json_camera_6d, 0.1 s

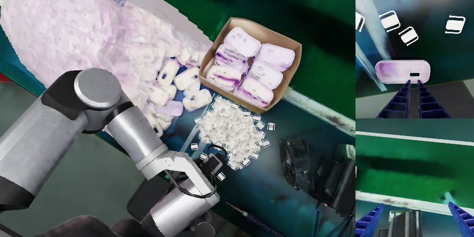R 463 121 427, 41 -76 51, 91 35 -20, 103. L 36 198 733, 10 11 99, 71 69 -15, 14. Camera 754, -19 -1 -98
{"right": {"position": [0.463, 0.121, 0.427], "rotation": [0.025, -0.552, -0.834, 0.914, 0.350, -0.205], "gripper": 0.103}, "left": {"position": [0.036, 0.198, 0.733], "rotation": [0.699, -0.715, 0.007, 0.708, 0.690, -0.150], "gripper": 0.014}}

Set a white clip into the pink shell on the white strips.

{"right": {"position": [0.463, 0.121, 0.427], "rotation": [0.025, -0.552, -0.834, 0.914, 0.350, -0.205], "gripper": 0.103}, "left": {"position": [0.036, 0.198, 0.733], "rotation": [0.700, -0.714, 0.009, 0.707, 0.691, -0.150], "gripper": 0.031}}
